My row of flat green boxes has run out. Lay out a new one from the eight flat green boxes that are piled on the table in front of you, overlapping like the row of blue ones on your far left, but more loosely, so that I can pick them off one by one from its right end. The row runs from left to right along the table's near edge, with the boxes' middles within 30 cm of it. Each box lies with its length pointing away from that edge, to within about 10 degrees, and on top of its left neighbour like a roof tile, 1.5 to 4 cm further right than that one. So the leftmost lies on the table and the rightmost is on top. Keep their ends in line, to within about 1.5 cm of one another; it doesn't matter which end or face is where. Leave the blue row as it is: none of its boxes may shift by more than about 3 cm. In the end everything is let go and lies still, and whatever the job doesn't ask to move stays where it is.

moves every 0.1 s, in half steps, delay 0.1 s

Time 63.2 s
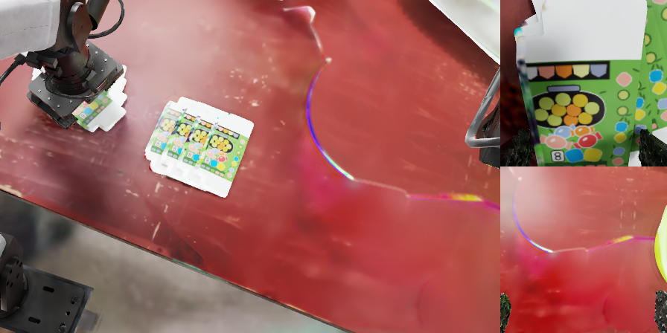C568 R588604299513588545596500472094 L468678339499600509561494579067

L500500498498500500492
L500500498498500500492
L499500496498500500492
L497500497499500502492
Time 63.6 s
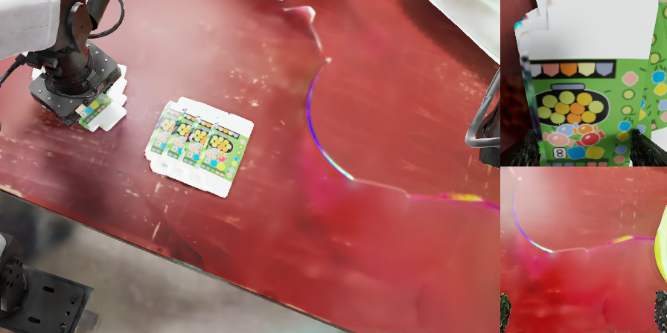C568 R588604299513588545596500472094 L468678339500600509561493579059

L497500497499500502495
L497500497499500502495
L497500497499500502506
hold
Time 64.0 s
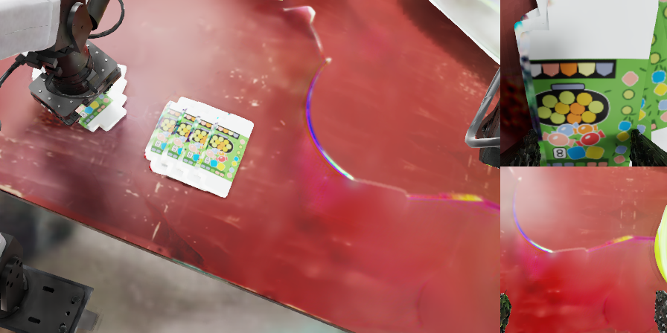C568 R588604299513588545596500472094 L468678339500600509560493579059

hold
hold
L496486491497500503504
L494474483493500504500
L513458476493506504500
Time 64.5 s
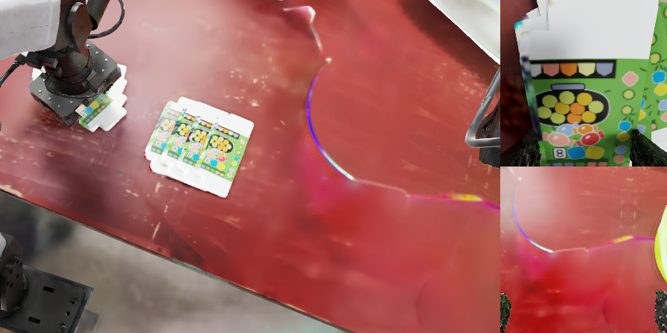C568 R588604299513588545596500472094 L468678338499600507560495580059

L531444478497514505500
L577438477503532503500
L612436472507548502500
L635446464507564502500
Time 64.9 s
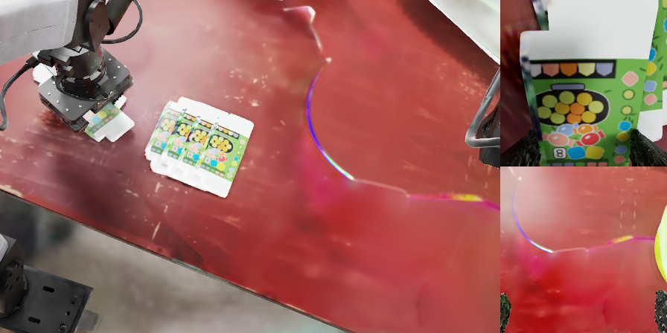C568 R588604299513588545596500472094 L475674333497600501568501573059

L640456459507572504500
L636474458504580507500
L631490457500588510500
L618502462499592511500
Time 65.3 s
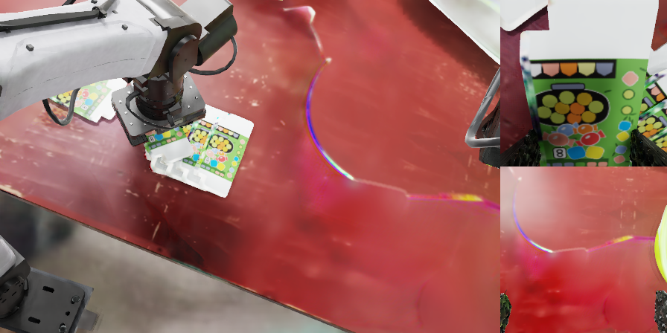C568 R588604299513588545596500472094 L502670324497600503593502537059

L610504468500594508500
L593508477501590506500
L582512481501586506500
L563516488501574506500
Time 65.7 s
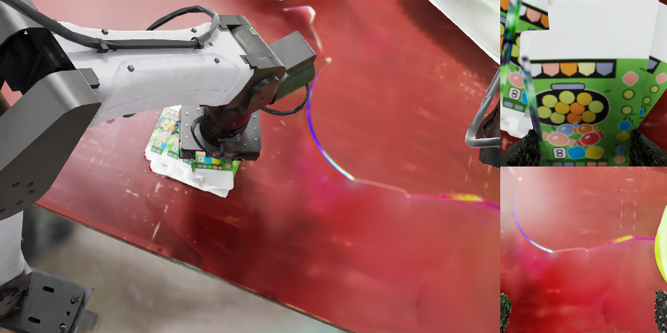C568 R588604299513588545596500472094 L517673319495600502600505499059

L550518494503564503500
L531514499505546503500
L521508503504532501500
L521502509505520497500
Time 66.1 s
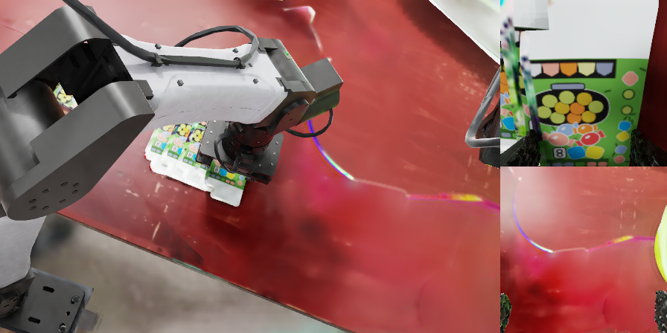C568 R588604299513588545596500472094 L522678315491600500596509472059

L519498512507514496500
L521496509507512494500
L521496509507510494500
L521496509507510494500
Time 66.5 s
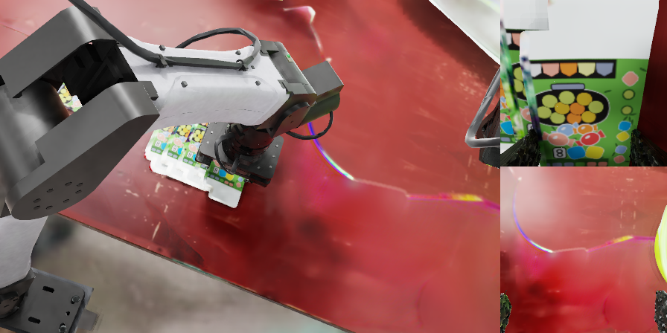C568 R588604299513588545596500472094 L522678315490600501595509470059

L521496509507510494500
L521496509507510494500
L521496509507508494500
L517496510505506495500
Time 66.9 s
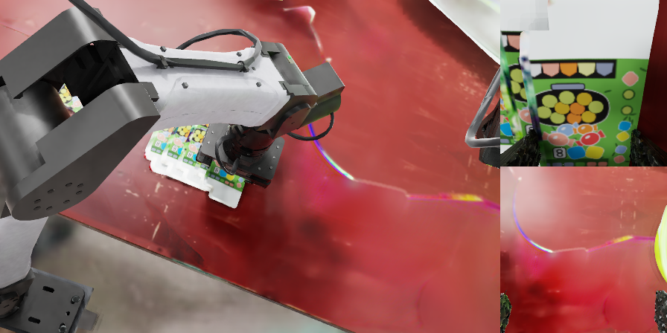C568 R588604299513588545596500472094 L522678315491600501594509468059

L513496509505502497500
L508496506
L503498503
hold
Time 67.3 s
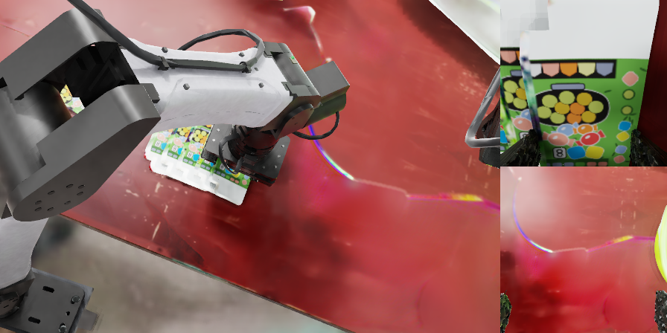C568 R588604299513588545596500472094 L524677317492600504594509466059

hold
hold
L497500497498500500517
L493500496497500503517
L493488496497498503511
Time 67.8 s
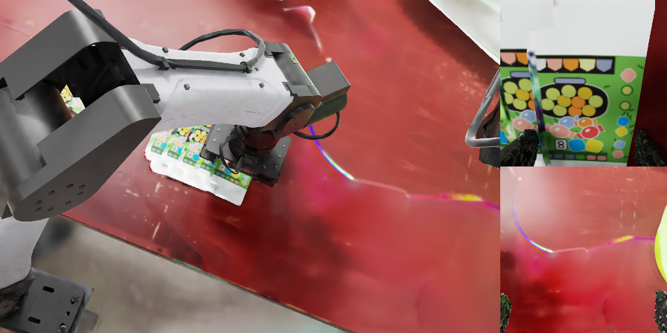C568 R588604299513588545596500472094 L525677317492600504594509466069

L493476496
L474462504498490500500
L451454510498482500500
L406452528498462500500
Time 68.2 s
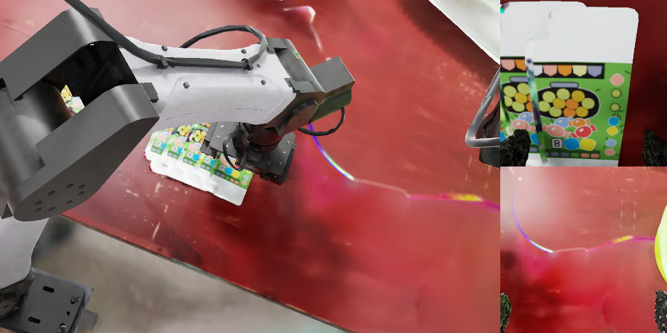C568 R588604299513588545596500472094 L526676318494600505594508466074

L369446545499442496500
L334456554499420496500
L327470552497408495500
L338484543496400493500
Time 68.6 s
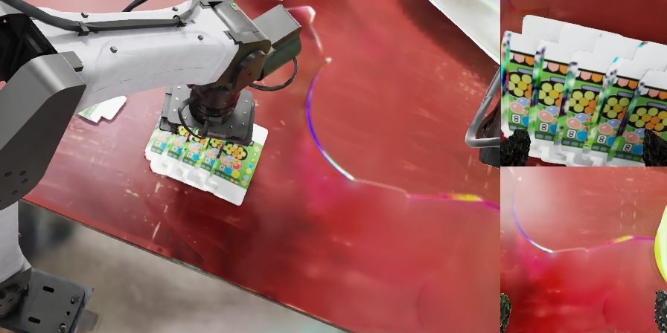C568 R588604299513588545596500472094 L505669329495600506600505500074

L349494540498396490500
L369500535499394488500
L387504535502394485500
L410508529504400484500
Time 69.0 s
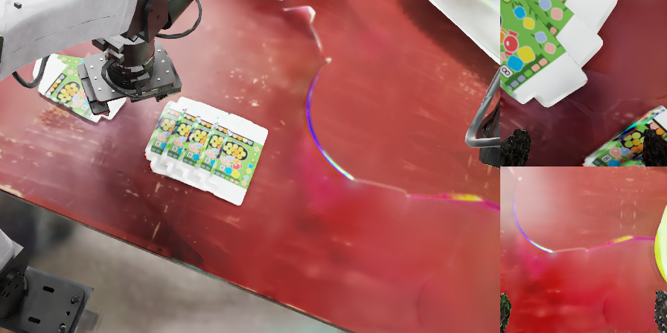C568 R588604299513588545596500472094 L480670339493600502586505551074

L425512523506406484500
L447516511506420484500
L460520504504432484500
L478520495501452487500
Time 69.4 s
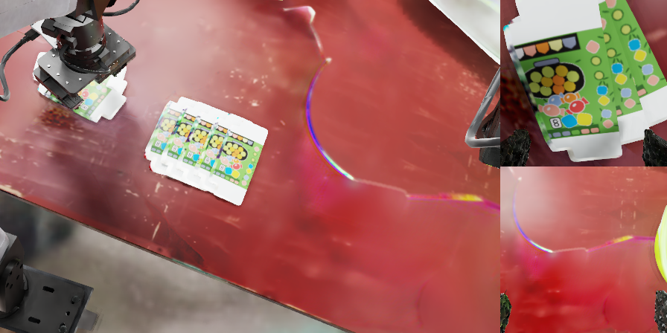C568 R588604299513588545596500472094 L469673343494600503559501581074

L489518490499466488500
L496516484498478490500
L497514478494484491500
L497512478494488491500
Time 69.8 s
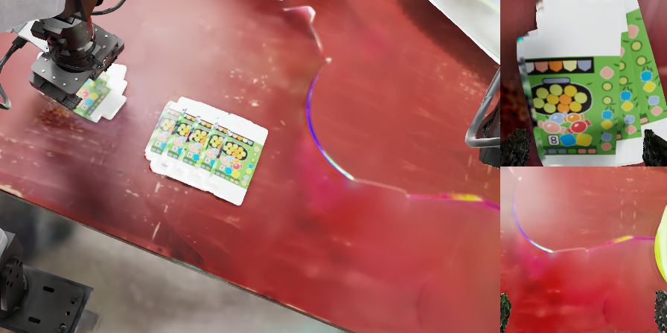C568 R588604299513588545596500472094 L468674344495600505551498586074

L497510478494490491500
L497510480494490491500
L499510478494492493500
L499510478494492493500
L499508482494494493500
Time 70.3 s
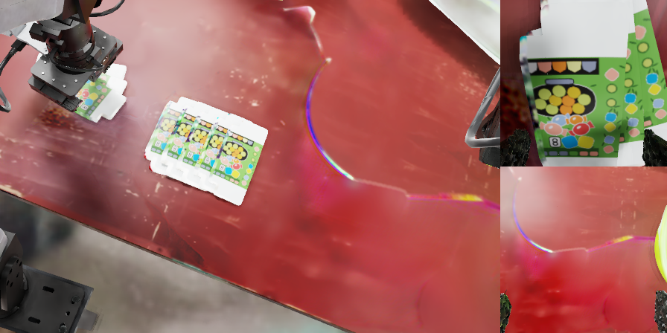C568 R588604299513588545596500472094 L467676343496600503549499587074

L500500492499494494500
L501496498
L502494500
L500494500
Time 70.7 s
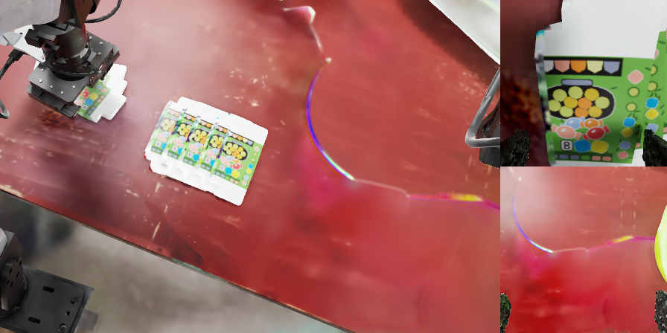C568 R588604299513588545596500472094 L467677341498600501546500589074

L500492502
L500492502
L500494502
hold
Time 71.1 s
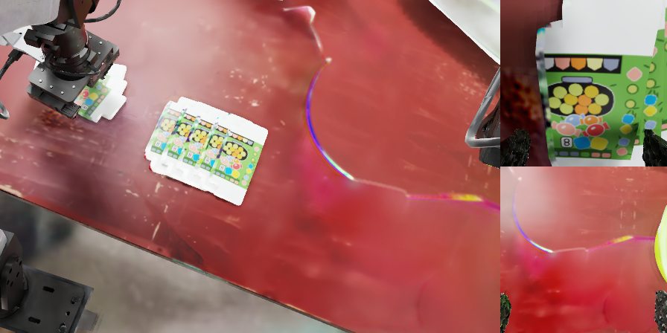C568 R588604299513588545596500472094 L467676342499600502546499589074

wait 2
L500504502500502500500
L501506506500504500500
L501508506
L501512506500506500500
L501514506
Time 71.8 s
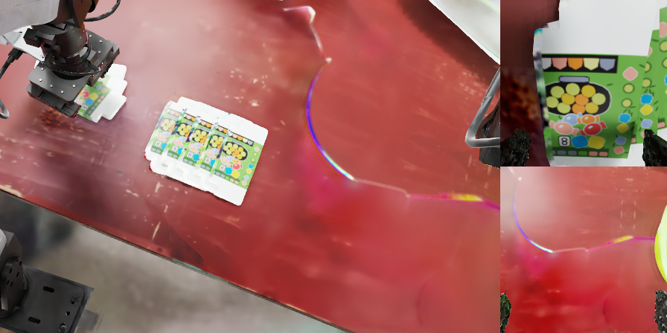C568 R588604299513588545596500472094 L467676342499600503546498589074

L501516504500506500500
L500518500498506500500
L500518498496506501500
L500516498496506501500
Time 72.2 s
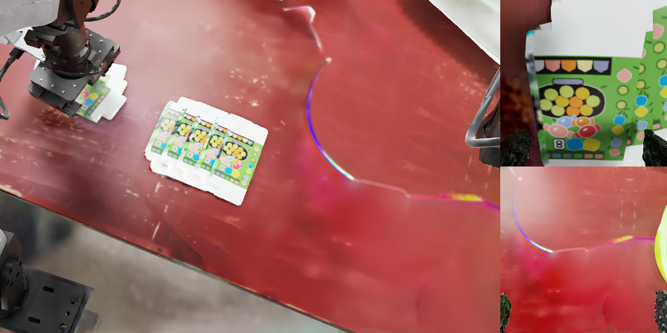C568 R588604299513588545596500472094 L467676343499600504546496589074

L500514498496506501500
L500514498496506501495
L500514498496506501495
L499514496496506501492
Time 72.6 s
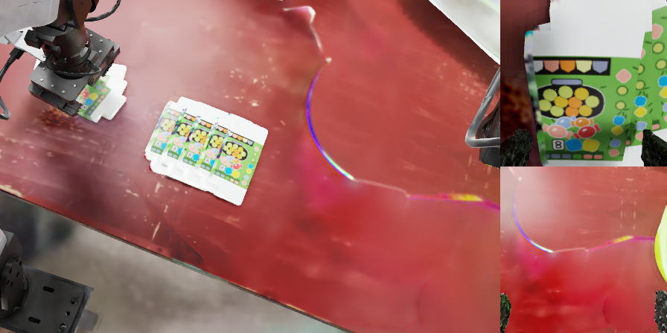C568 R588604299513588545596500472094 L467676343499600505546496589070

L499514496494506501492
L499514496494504501492
L499510496496502501492
L500502500498500500492
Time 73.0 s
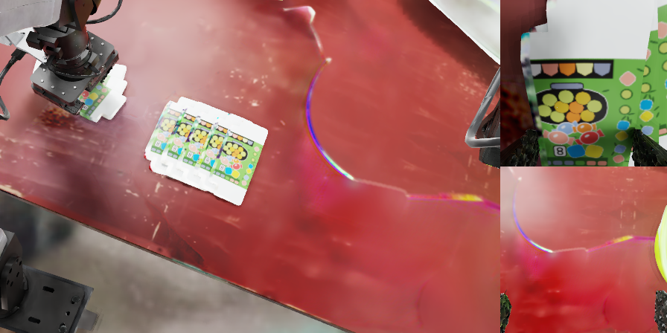C568 R588604299513588545596500472094 L467678343499600503548498588059

L500500498500500500492
L500500498498500500495
L500500498498500500495
L500500498498500500506
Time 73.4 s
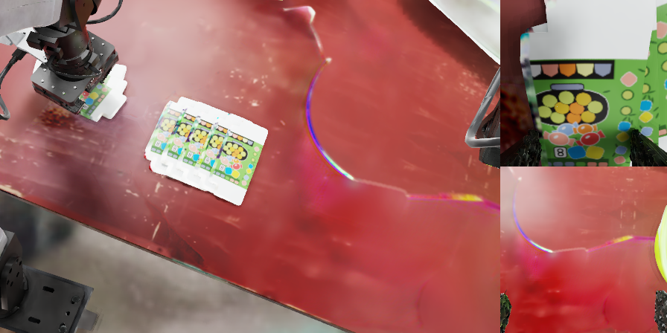C568 R588604299513588545596500472094 L467678343499600503548498587059

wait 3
L498486492496500501504
L496472484492498502500
L517456477493506504500
L538442472497514503500
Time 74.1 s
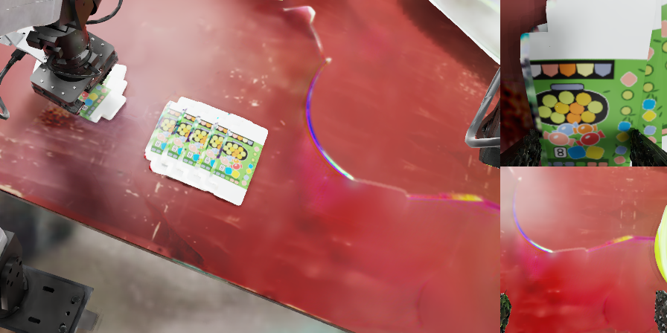C568 R588604299513588545596500472094 L467677341498600500549501587059

L587440462501534504500
L627440447505552503500
L652444439505568503500
L656452438507578502500
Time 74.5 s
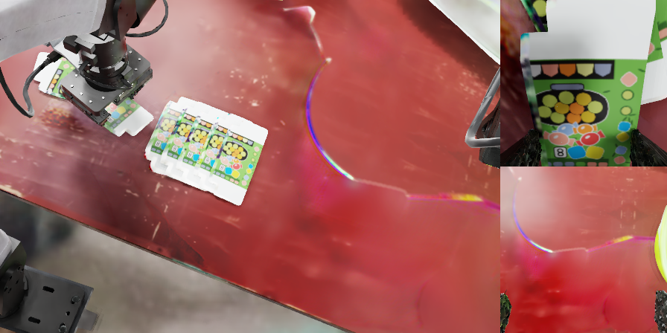C568 R588604299513588545596500472094 L482674335497600498567504574059

L648464440505586503500
L642482440502594508500
L626500444500598510500
L615506448501600512500
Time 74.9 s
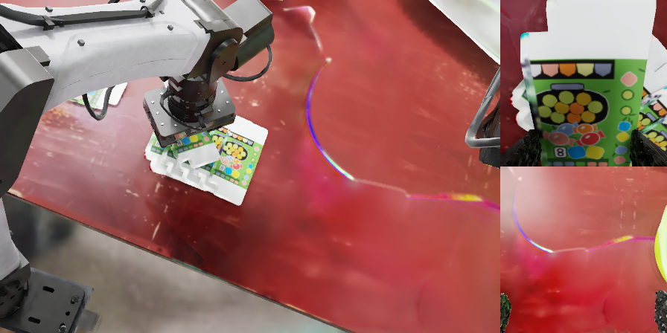C568 R588604299513588545596500472094 L512671323497600500596503529059

L596506462502594510500
L585508470504590507500
L561512481506576507500
L546516484508564506500
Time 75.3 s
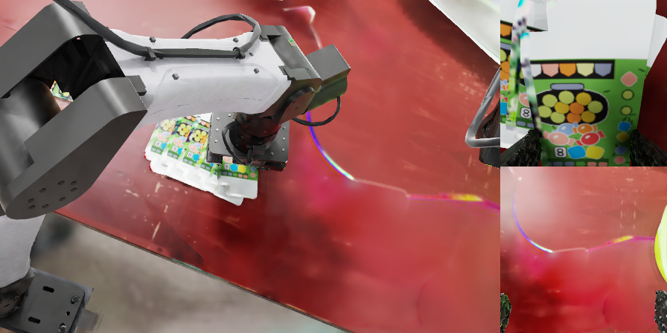C568 R588604299513588545596500472094 L527674316496600500599504489059

L525512494508544506500
L519508501509528504500
L515500509511516501500
L513496511510510500500
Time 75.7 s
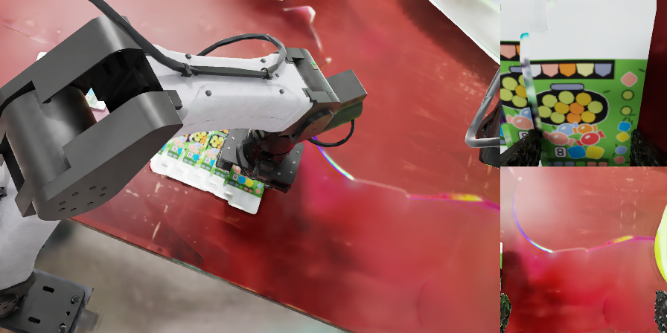C568 R588604299513588545596500472094 L529678313492600499594507468059

L513496509510506500500
L515494509510506498500
L515494509510504498500
L515494509508504498500
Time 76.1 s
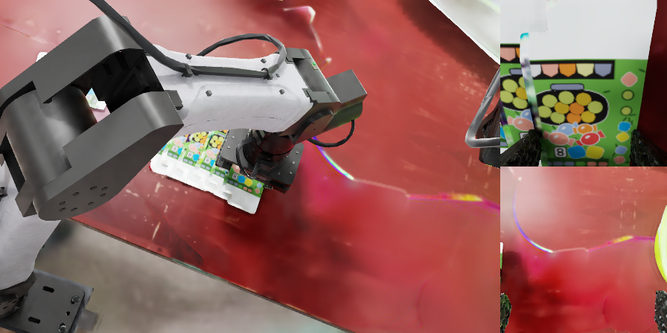C568 R588604299513588545596500472094 L529678314492600500594507466059

L515494509510504498500
L515494509508504498500
L512494507508502498500
L510494508
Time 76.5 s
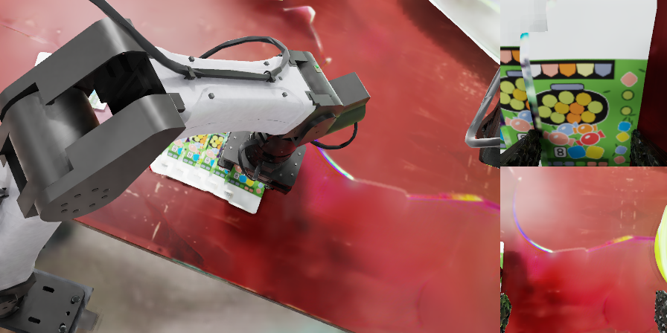C568 R588604299513588545596500472094 L530678314492600502593508465059

L503498505
hold
hold
hold
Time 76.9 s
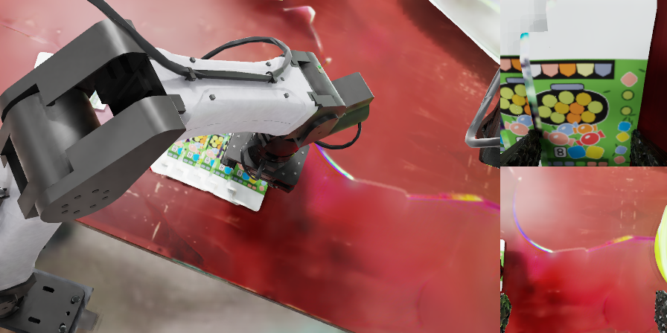C568 R588604299513588545596500472094 L531677315492600504593509465059

hold
L495500497498500500516
L493500496497500503516
L493488496497498503511
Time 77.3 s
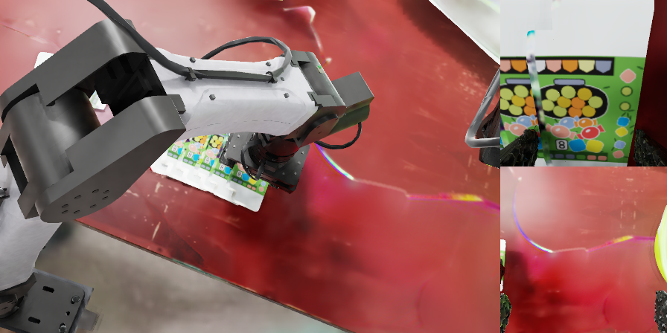C568 R588604299513588545596500472094 L531677315493600504593508465073

L493474496
L473460509498488500500
L449450519498478499500
L401448539500456498500
